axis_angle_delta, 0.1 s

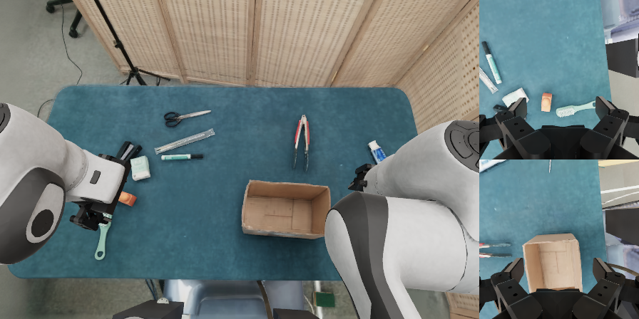R 355 -270 298, 1 -2 -100, -99 11 -2, 85. L 344 253 287, -1 0 -100, -99 14 1, 85. Camera 229 -33 852, 37 2 -93, 6 -100 0

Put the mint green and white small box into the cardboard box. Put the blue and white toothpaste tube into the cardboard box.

right position: 3.9 -2.8 -2.5; rotation: -0.31 0.17 -0.93 8.2
left position: 3.1 1.6 -4.3; rotation: 0.04 0.08 -1.00 12.4
